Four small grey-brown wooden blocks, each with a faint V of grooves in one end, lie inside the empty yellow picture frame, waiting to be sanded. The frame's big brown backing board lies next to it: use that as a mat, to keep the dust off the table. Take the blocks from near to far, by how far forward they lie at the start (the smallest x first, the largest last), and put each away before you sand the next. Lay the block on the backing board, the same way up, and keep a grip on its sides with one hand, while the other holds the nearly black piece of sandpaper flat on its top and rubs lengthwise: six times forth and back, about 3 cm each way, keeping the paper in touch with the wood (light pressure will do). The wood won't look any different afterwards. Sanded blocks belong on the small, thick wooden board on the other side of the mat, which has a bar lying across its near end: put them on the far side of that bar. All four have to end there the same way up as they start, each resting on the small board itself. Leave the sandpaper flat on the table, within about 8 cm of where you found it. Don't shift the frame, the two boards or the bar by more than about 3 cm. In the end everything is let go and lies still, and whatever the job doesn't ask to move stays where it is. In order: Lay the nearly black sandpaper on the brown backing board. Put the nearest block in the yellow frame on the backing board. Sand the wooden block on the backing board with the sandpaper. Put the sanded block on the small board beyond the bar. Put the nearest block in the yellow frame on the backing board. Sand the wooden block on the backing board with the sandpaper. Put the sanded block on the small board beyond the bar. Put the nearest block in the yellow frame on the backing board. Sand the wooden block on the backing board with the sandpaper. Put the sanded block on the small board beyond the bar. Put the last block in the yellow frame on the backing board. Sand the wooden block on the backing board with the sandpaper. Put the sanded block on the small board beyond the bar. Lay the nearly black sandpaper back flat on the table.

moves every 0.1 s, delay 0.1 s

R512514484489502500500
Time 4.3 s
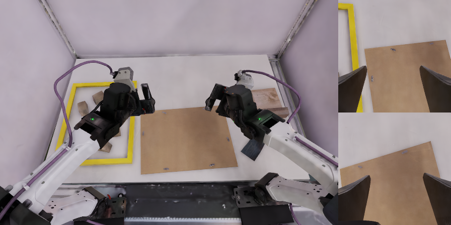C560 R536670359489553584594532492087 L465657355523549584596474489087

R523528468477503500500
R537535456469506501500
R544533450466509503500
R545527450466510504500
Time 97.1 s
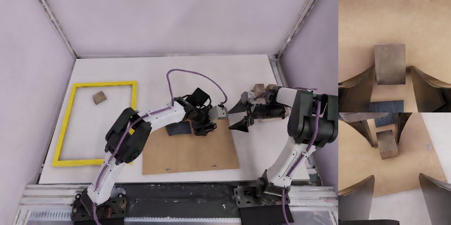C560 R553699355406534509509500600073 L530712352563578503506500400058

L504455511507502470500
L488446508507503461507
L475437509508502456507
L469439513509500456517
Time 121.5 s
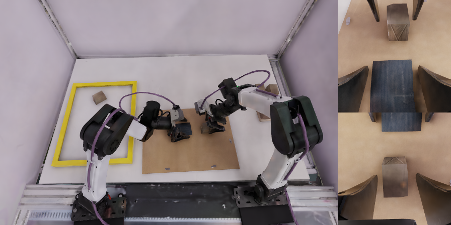C560 R530710351437577490487502599063 L510711352596526508508499400082

R502514493499499499494 L494481497496500503500
R500507497501499500489 L479474493493497507500
R500506497501499500492 L466468492494495509500
R501506497501499500486 L451462498497493510500
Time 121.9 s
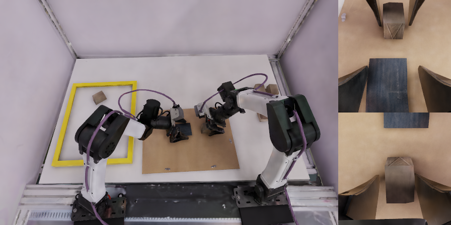C560 R530713350437577489487504599054 L508708349595531506509493401082

R501506495500499499491 L442462504499491511500
R501505495500499499460 L438471514499492510500
R501504496499500499460 L437479519499493509500
R502503495499500499462 L437490525498494510500
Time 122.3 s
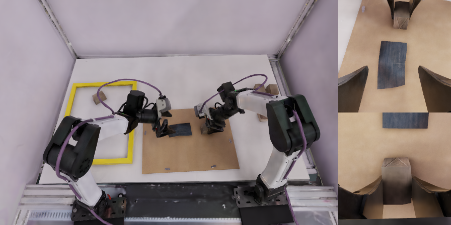C560 R530713350437577489486502599039 L488695353590540516521491403082

R502503495499500499462 L438493527498494509500
R503487496499500499462 L439494526498495509500
R505471498 L439498526498494510500
R514461504498509499490 L438500527497494510500
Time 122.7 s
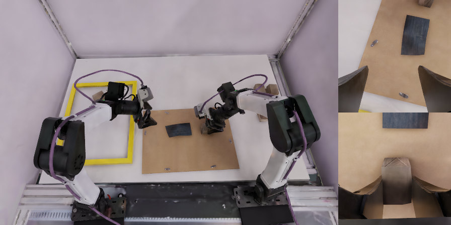C560 R530713349437577489486503599039 L468693362584549524532491406082

R523453513499518499490 L437503527496494511500
R538444525503529499490 L436503527496494511500
R551441532503538499490 L436502527496493511500
R563446538504542499490 L435502527496493512500
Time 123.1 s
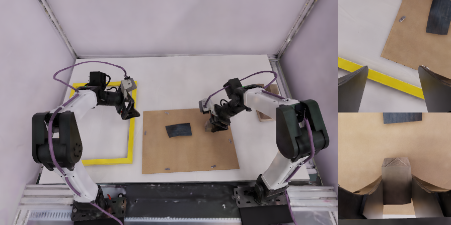C560 R538703351436577499503504600039 L448692372576558529542490410082

R568452540505543499490 L435502527495493512500
R572463540504543498490 L435503527495493512500
R575471540504543498490 L434503526495493511500
R577477541504543498490 L433504526495492511500
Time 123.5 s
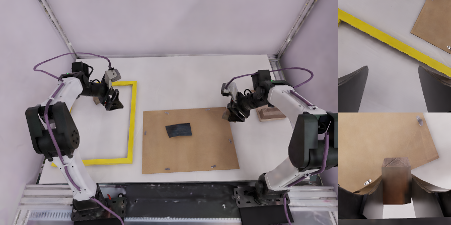C560 R555696359440578520538505592039 L431691381568566533550492414082

R579480542504543498490 L432505528495491511500
R581480542505543497490 L435513530497491512489
R582482543504543497490 L439521531498491513489
R583484541504544497490 L455528524499494511483
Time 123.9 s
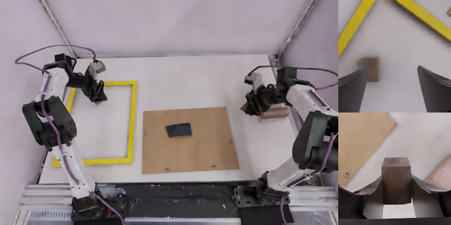C560 R576694367454579541571505570039 L410692391557573538560495420076

R585485540503544497490 L467529520499496508490
R586482540504544496490 L481520512500498505493
R587480541505543496490 L487509511502499504500
R576482538507536495490 L491501508503500503500
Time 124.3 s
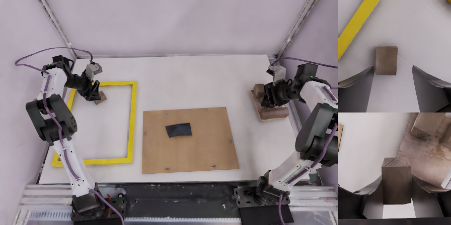C560 R600694377476581554594505534039 L402701394551578537563495423063

R564486534509528494490 L492498508504500502500
R542498523507519495490 L492498509504500502500
R527507516505512496490 L492498509504500502500
R520503512505508496490 L493498508504500502500
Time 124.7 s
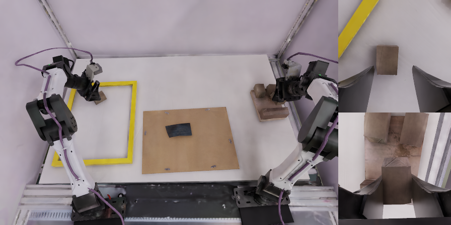C560 R610696382487580558598503518039 L402700395550578537563496423063

R517500508504507497490 L495501506
R516496507503506497490 L497503503
R516493507504506497490 L499503502
R516493507503506497490 L500503501
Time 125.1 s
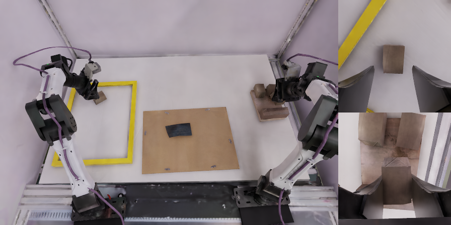C560 R611698382488580559599503516039 L400700397549578540563499423063

R516493507503506497490
R514494505503506497490
R512494505503504498490
R507494505502502498490
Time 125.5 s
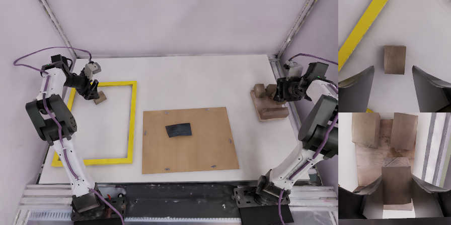C560 R614698383491579560599501512039 L400700397549578540563500423063

R503495503
R500495503
R500495503
R499496503
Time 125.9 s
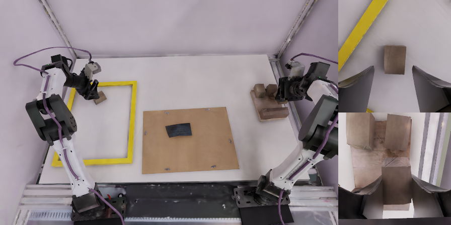C560 R615697384494579561599500511039 L400700397549578540563500423063

R499497502
hold
hold
R499501498
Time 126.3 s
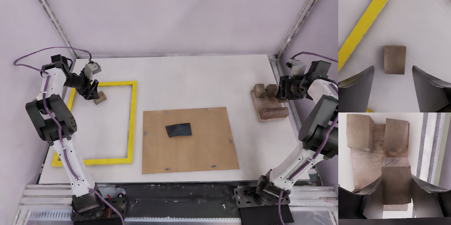C560 R616696384494578562599499511039 L400700397549578540563500423063

R498502498
R499502498
R498502498
R499501498
R499501498
R499501499
hold
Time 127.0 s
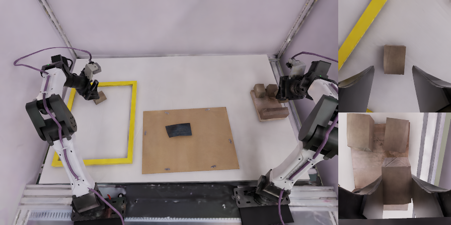C560 R616696384494579562599500511039 L400700397549578540563500423063

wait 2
R500502500502499501490 L502504499500504499500
R501503501503498501490 L504509498500508499500
R502507501503498501490 L504520499501507499500
R503511501503498501490 L503527502502505499500
R503518500 L504527501501503498500
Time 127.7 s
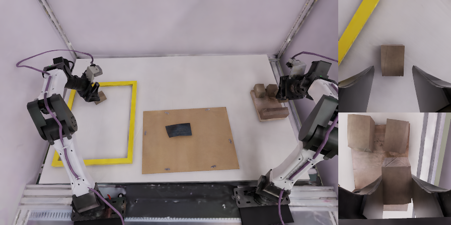C560 R616696385494577563599499511038 L400706395550579536560498420063

R501525499502499501490 L504526500500502497500
R498529499 L503517502501502497500
R498528499 L503509502502501498500
R497525499501499501490 L502501504503501498490
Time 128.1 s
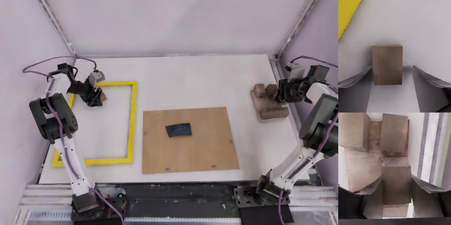C560 R616702384493578563599500511038 L401712394551579534560496420063

R497523498500499501490 L502499503503501498490
R497516498501499501518 L503499501501501498483
R497512498501499501518 L503498500501501498490
R497507499501499501517 L503498499500501498493
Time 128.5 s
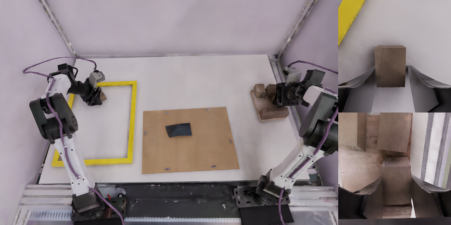C560 R616707384493578562599500511053 L401713395551578535560498420044

R497506499 L503498500
R497506499 L503498500
R497506498 L502498500
R497506498
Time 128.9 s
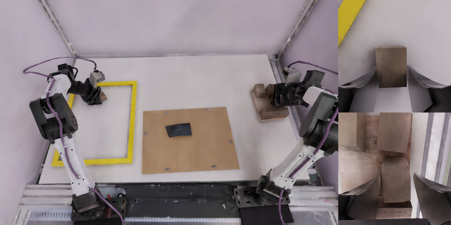C560 R616707384493578563599500511055 L401713395552578536559497419044

R497505498 L501499500501500499460
R499503499 L500499501501500500460
L500500501500500500462
L500500500500500500462
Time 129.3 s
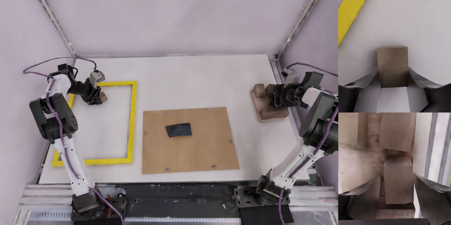C560 R615709384492577563599501512055 L402713395553577535559497419039

L499500500500500500462
R499484498
R497468498498500501500
R496455499 L500482498
R496440503 L501465495498500500490
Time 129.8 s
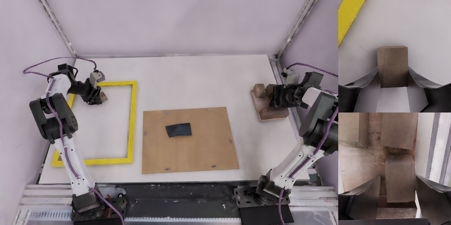C560 R615708382490579561599503512055 L402713395553577535559497419039

R491433503506490501500 L509448498501501500490
R485433498511481503500 L517433503505502502490
R471442488513471506500 L536442497505504502490
R459451481515465508500 L552447490505506502490
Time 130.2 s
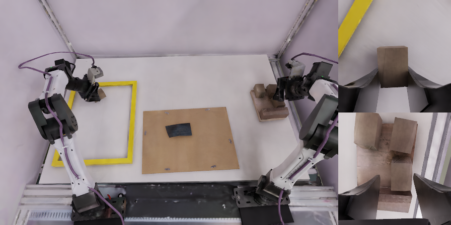C560 R613694383481575563597505524055 L403703395553577534558496419039

R443463475515462509500 L568458485505507503490
R429471473516460510500 L573471481504506502490
R422482467515460511500 L570482482504505502490
R420488464514460512500 L565488484505504503490
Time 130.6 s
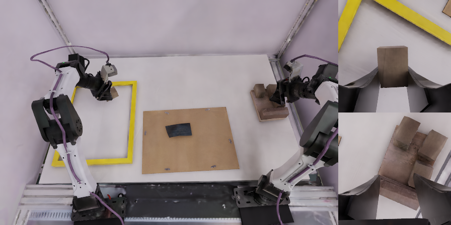C560 R602688377457566562586507551055 L424696388557577528549495413039

R419491464515460512500 L563489485505503503490
R420492464516460512500 L563489486506503504490
R424499464516460512507 L564487487507503503490
R427505465515460513507 L564487487507503503490
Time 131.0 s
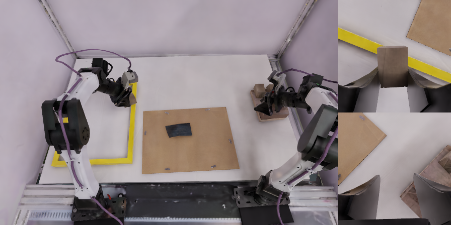C560 R579690367428552546557506582056 L448697379560577521540493409039

R430512466514461513513 L563487487506503503490
R433521466510463513509 L563488487506503503490
R442523468504469512510 L564490486506503502490
R452519473501475510505 L564492484505503502490
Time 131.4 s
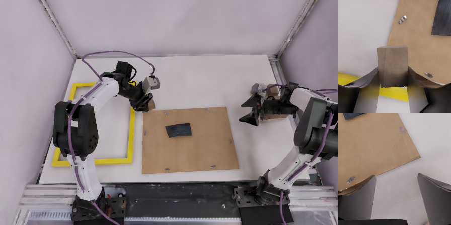C560 R563697361413542525527499596069 L467697372561578515532494405039

R468506481499485508500 L565491487506502502490
R481496488499492506500 L567490490507502501490
R489489492498497505500 L567491491507502501490
R491488493497498505500 L568492492506502500490
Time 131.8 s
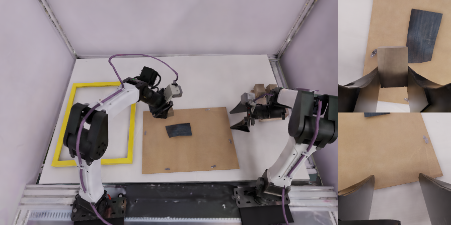C560 R555703357408538511511497599073 L488698364561578509523494403039

R491489493496499505500 L570497494506502500490
R492489493495499504500 L570503493506503500490
R493490494496499504500 L570510491506503500490
R494492496496499502500 L569514491506504500490
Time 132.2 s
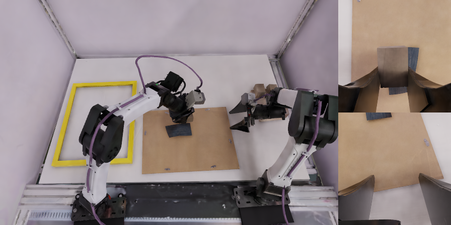C560 R554702356407536511510498599073 L510699357562578504513495401039

R497493498 L562515494506503499490
R499496501 L555515498507502498490
R501498501 L536515503506500499490
L522515507506498499490
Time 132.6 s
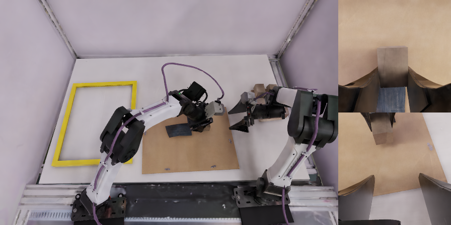C560 R553700355407535509509501600073 L527707350561579498504494400039

L511514509505497499490
L506514509505496500490
L504511508505496500521
L502509506504496501521
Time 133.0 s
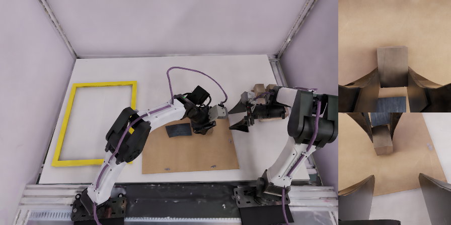C560 R553700355407535509509501600073 L530711350562579498503495400039

L503507506504496501520
L503504507504496501500
L503505506504496501500
L503505506504496501500
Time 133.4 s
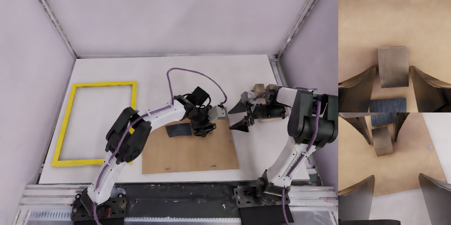C560 R553700355407535509509501600073 L529712350562579499504495400059

L502504505503497501500
L501504502
L500503500
L502480505503501485500
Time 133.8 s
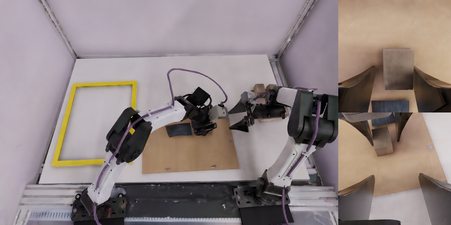C560 R553700355407535509509501600073 L530712352562579503507499400059

L505456510506503469500
L490447507507505459507
L478437507508506454507
L471439509509505454516
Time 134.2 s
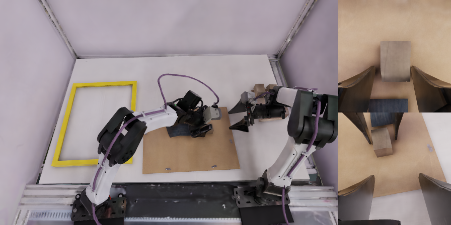C560 R553700355407535509509500600073 L524711350577563504507498400065

L471442510511504455512
L473459507509503463517
L470476503506502472510
L483474503506503480507
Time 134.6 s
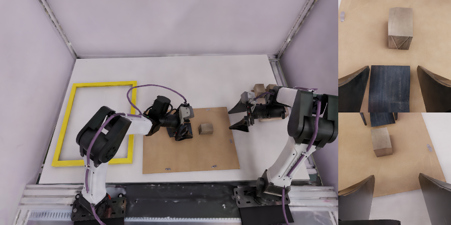C560 R553700355407535509509500600073 L512710351591541509511495401082

L496471505507504485500
L504472504506504490500
L505476502505504493500
L503481500504504495500
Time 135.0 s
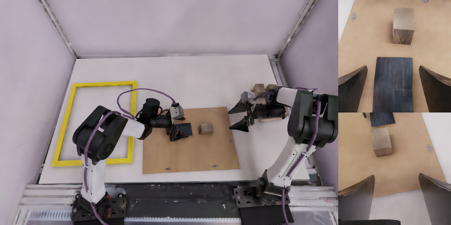C560 R553700355407535509509500600073 L508708352595531511513497401085

L502483500503504495500
L502484500503504496500
L502486501503502497500
L501489502503501498500
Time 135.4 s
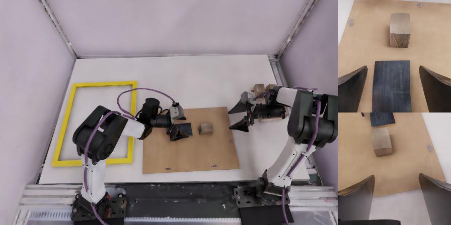C560 R553700355407535509509500600073 L509706351596528508509497400085

L501490504503500499500
L501493504
L500496504
L500499503
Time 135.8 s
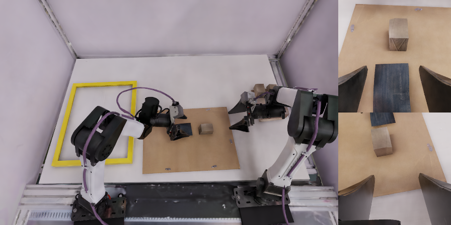C560 R553700355407535509509500600073 L509704351596526507508499400085

L500500503
L500500503
L500500503
L499501501
L499503500
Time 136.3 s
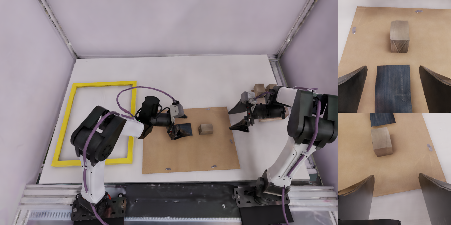C560 R553700355407535509509500600073 L510703352596526508508499400085

L498503500
L499503500
L499503500
L499502500
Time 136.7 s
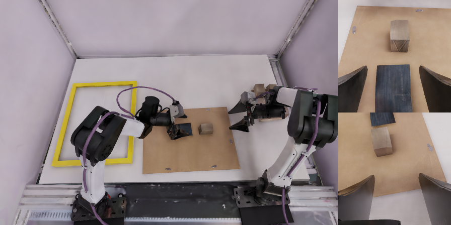C560 R553700355407535509509500600073 L510703352596526507508499400085

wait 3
R492508500501498496500 L500506501501499499500
R484516500501495492500 L501511501502498498500
R471521496501492490500 L501516500
R464524489500490490500 L501522498
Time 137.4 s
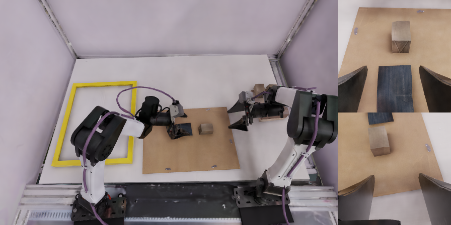C560 R551701356408539507507498600073 L510702353597525509509502400085

R465525486499490491500 L500528495
R478520490499494493500 L500525494497500501500
R483516493499497495500 L499525493496500502500
R485514492498498497500 L499526493495500502500
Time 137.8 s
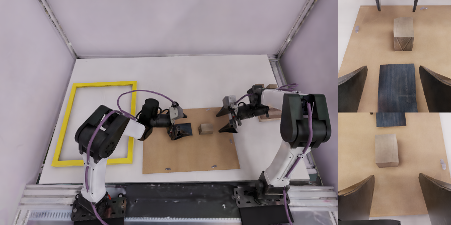C560 R541706354411546498496497600073 L510706353597524510509504401085

R484513491498498498500 L499528493495500502500
R484511491499497499500 L499528492495500502500
R488510490498498500495 L499523493496500501500
R490510489498498500495 L500517494497500501500
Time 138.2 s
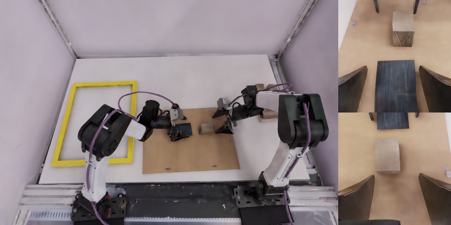C560 R537708353412548496494497600072 L510709353596525510509502400085

R491510488 L500515494497500501500
R490511486497498500500 L500516493496500501500
R490511486497498500500 L500516493496500501500
R491509488 L500515493496500501500
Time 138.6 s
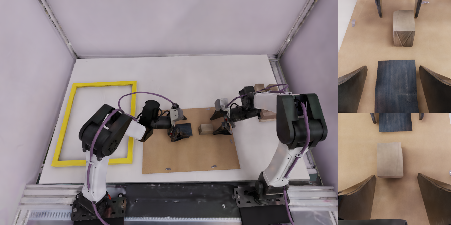C560 R535709352412548495493498600069 L510710353596525510510503400085

R494508489 L499514493496500501500
R496507491 L499509495
R497506491 L498509496497500501500
R497505491 L498509496497500502500
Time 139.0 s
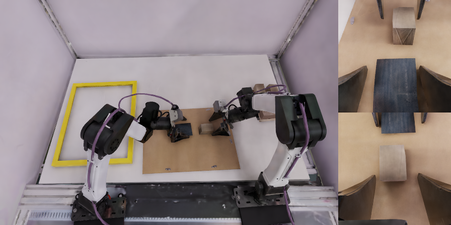C560 R534710351412548494493499600069 L510711353596524510510501401085

R497506491 L498508496498500502500
R497504492 L498508496498501502500
R498502495 L498508496498501502500
L498508496498501502500
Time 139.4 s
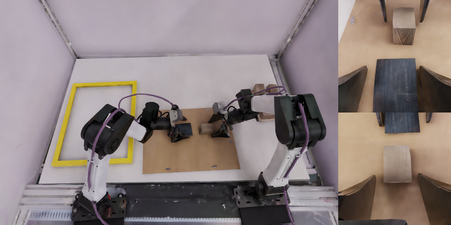C560 R533711349412548493492501600069 L510711353597524510510501401085

L498508496498500502500
L498508496498500502500
L498508496498501502500
L498508496497501502500
